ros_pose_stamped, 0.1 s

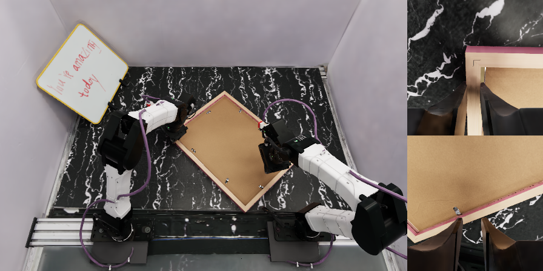R 197 -201 89, 32 11 -94, 28 -96 -1, 24. L 355 150 23, 26 28 -92, 69 -72 -3, 15. Camera -189 33 957, 51 0 -86, 0 -100 0
right_pose: {position: {x: 0.1975, y: -0.2014, z: 0.0886}, orientation: {x: -0.975, y: -0.140, z: -0.171, w: 0.031}}
right_gripper: {position: 0.0243}
left_pose: {position: {x: 0.3547, y: 0.1498, z: 0.0235}, orientation: {x: -0.911, y: -0.363, z: -0.175, w: 0.085}}
left_gripper: {position: 0.0152}

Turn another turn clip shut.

right_gripper: {position: 0.0252}
left_pose: {position: {x: 0.3555, y: 0.1902, z: 0.0443}, orientation: {x: -0.903, y: -0.365, z: -0.208, w: 0.092}}
left_gripper: {position: 0.0000}
